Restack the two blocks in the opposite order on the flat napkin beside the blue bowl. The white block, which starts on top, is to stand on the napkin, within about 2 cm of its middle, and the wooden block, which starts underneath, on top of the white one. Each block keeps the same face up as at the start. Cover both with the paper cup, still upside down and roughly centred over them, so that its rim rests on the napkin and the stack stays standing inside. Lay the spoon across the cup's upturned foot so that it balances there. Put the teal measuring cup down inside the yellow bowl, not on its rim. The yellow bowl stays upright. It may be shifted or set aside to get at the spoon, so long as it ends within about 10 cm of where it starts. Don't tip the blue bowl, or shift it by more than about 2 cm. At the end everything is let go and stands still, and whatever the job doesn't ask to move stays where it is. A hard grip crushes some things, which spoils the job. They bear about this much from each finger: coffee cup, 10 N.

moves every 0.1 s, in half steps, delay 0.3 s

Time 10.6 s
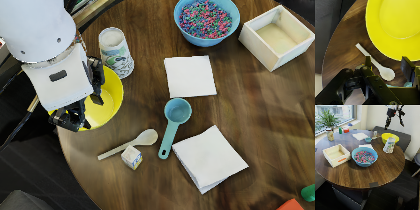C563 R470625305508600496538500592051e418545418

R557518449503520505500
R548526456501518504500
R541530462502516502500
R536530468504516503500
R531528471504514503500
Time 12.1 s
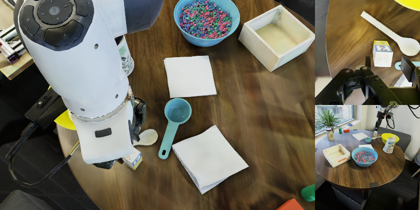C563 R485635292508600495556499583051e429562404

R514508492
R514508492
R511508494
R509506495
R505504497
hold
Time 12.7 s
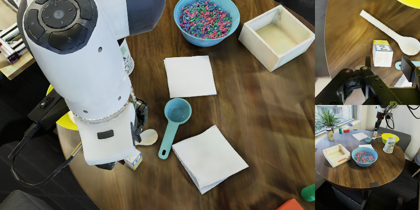C563 R486636291508600495557499582051e430562403

hold
R497496506
R495496505
R495498505
R495498505
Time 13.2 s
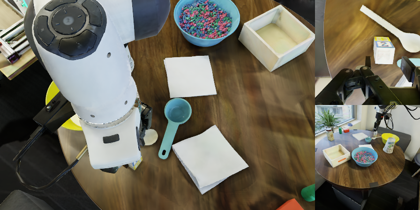C563 R488637290508600494558500581051e431564402

R495500503
R495500503
R496498501
R496498501
R496498501
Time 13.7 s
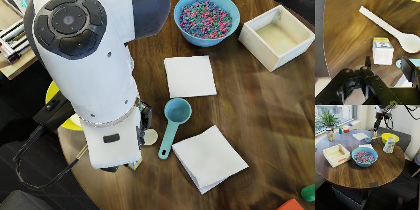C563 R488636291508600495558500582051e431564402

R498498502
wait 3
R499516504
R499534504500502500500
R499546504
R502550500
R505540495
R507528493
R510518492
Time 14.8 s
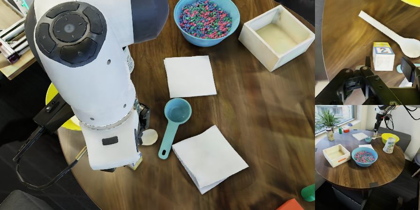C563 R486639292507600497558499581051e431564402

R510512492
R510512490494500497460
R510512490494502497460
R507512493496500499460
R505508497498500500462
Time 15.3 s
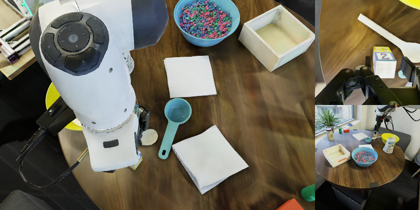C563 R486642292506600497559499581050e431564402

R504506499500500500470
R502506498500502500470
R504486503500502500470
R503466505
R520456528500506500490
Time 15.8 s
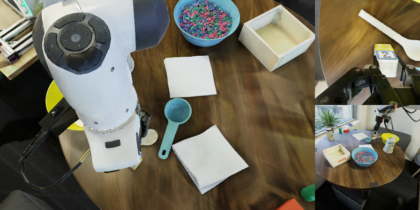C563 R487643291507600495559500581030e431564402

R532446552500510500490
R537444567502512500490
R536450583502516502490
R531456589501518504490
R529462592501520504490
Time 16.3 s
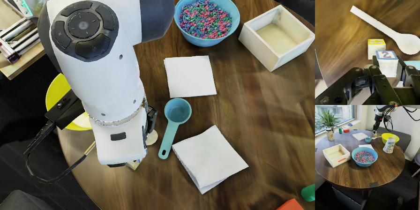C563 R491640294508599494562500579030e432563404

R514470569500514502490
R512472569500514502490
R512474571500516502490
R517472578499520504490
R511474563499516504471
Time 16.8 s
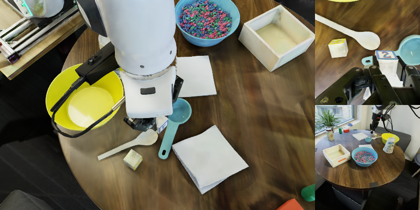C563 R502635308508600494569499572030e433556413

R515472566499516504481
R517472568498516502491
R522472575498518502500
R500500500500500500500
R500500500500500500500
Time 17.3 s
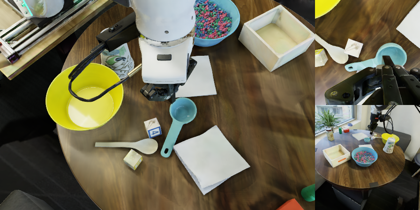C563 R509633320507600494576499564000e433551419

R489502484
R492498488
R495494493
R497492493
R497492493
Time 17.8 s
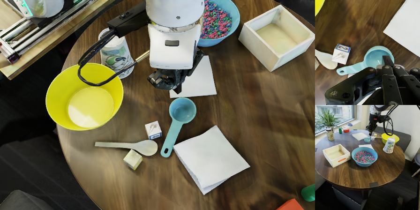C563 R511633325506600494579499561000e433550422

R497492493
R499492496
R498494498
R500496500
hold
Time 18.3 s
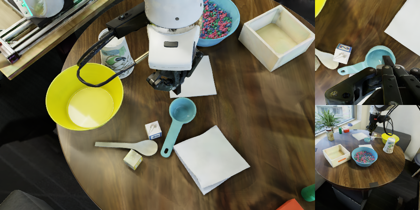C563 R511633324507600493579499561000e433550422

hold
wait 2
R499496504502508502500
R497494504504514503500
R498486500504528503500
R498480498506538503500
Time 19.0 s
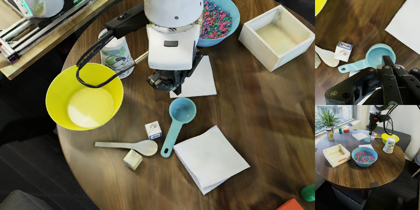C563 R511632324507600493579499562000e433550421

R499478494505548505500
R498480489505552505500
R496486485505554505500
R495492481505556505500
R494498477505556505500
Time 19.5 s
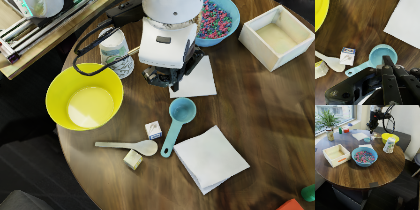C563 R510628324505600496588498547000e433550421

R492502474505558505500
R492508474505558505540
R491510472507558505540
R491512472508558503540
R489512470506558503537
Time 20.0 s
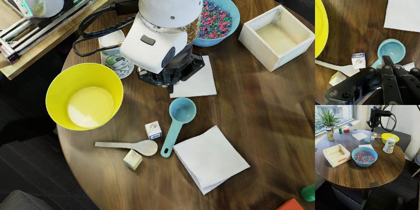C563 R507626321503600499599498516001e435553419

R489514472506558501527
R488514474506556501518
R488516476508556501508
R488516476508558501500
R490518474506558499500
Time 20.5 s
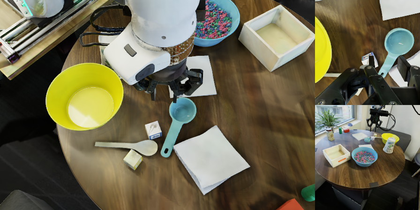C563 R504627317502600503598498483045e436557415

R490518474506558499500
R490520476506558499500
R490520478506558499500
R490520478506558499500
R490522478506558499500
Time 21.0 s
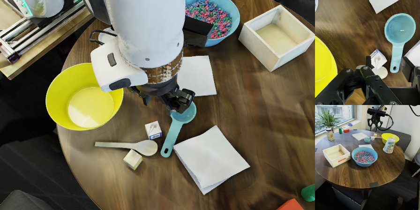C563 R502630313505600506587498452050e436559412

R492524478505558497500
R492526478505558497500
R496530479503558496500
R495532483503556496500
R496528487501542496500
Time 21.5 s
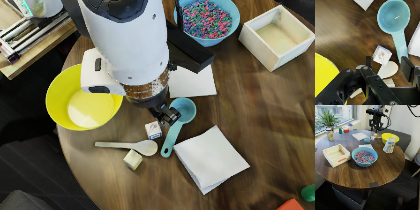C563 R499632310509599509567500426050e436561410

R497526491501538496500
R497524493499538496500
R499524496498532498500
R498526500498526498500
R499522504500520498500
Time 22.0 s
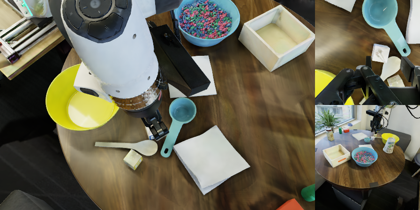C563 R499636307514599508546501411050e436561409

R499516506500516498500
R499510506498512500500
R499506504498510500500
R499504504498510500500
R499504506498508500500
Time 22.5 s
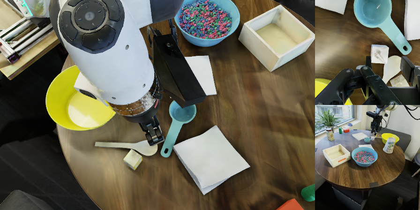C563 R498639306516598507537501407050e436561409

R499504504498508500500
R499502506498506500500
R499500508
R497498506
R497496504
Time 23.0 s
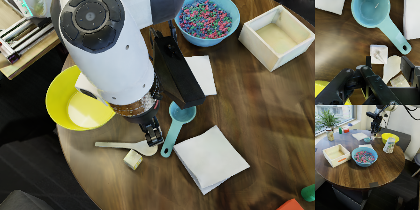C563 R498640306516599506535500406050e436561410

hold
hold
hold
R498504498
R500504498
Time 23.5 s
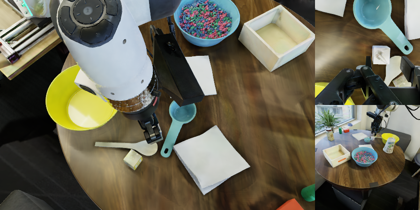C563 R498640307517598506533500406050e436559411

R500502498
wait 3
R501514496
R501528496
R500540498
R502550498
R504548499
R504540499
R504528499
R504518499
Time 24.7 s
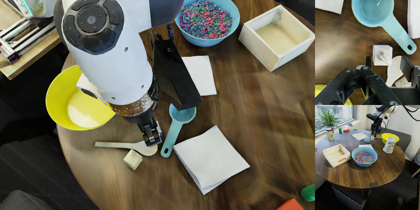C563 R498644307516599505532500405050e436560411

R506510499
R506506499
R506506499501496496460
R506506499501496496460
R506506499501496496460
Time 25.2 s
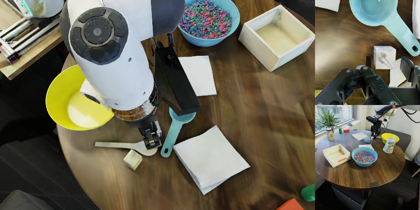C563 R498648307515599505532500405050e437561411

R506506499502498498464
R504506499502498498470
R504506499502500498470
R504484499502500498470
R502464498
